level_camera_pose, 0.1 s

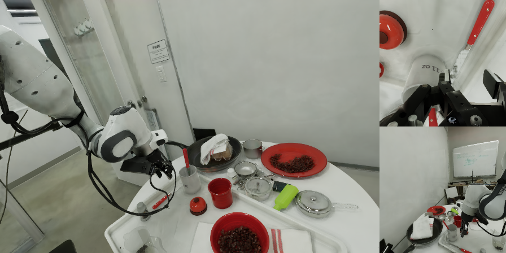R -219 452 630, 10 97 23, -89 -1 45, 46. Camera 578, -9 38 92, 97 24 0
R445613408510597523411499545046

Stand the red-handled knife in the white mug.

R438619404515597521419499559046
